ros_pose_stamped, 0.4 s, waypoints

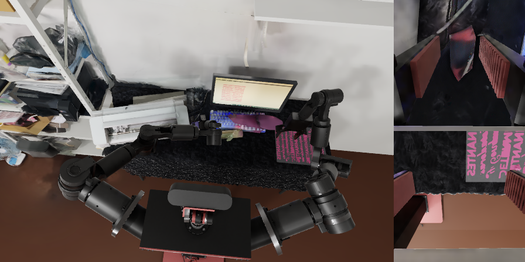R 446 -431 213, 2 1 -100, 0 -100 -1, 86. L 562 40 60, 46 24 -85, 25 -96 -14, 41. Camera -160 6 1352, 46 3 -89, 9 -100 2
right_pose: {position: {x: 0.4457, y: -0.4306, z: 0.2135}, orientation: {x: -1.000, y: 0.001, z: -0.008, w: 0.005}}
right_gripper: {position: 0.0856}
left_pose: {position: {x: 0.5623, y: 0.0403, z: 0.0601}, orientation: {x: -0.957, y: -0.103, z: -0.252, w: 0.100}}
left_gripper: {position: 0.0407}

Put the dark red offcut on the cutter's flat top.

left_pose: {position: {x: 0.5609, y: 0.0406, z: 0.0534}, orientation: {x: -0.958, y: -0.102, z: -0.249, w: 0.099}}
left_gripper: {position: 0.0418}
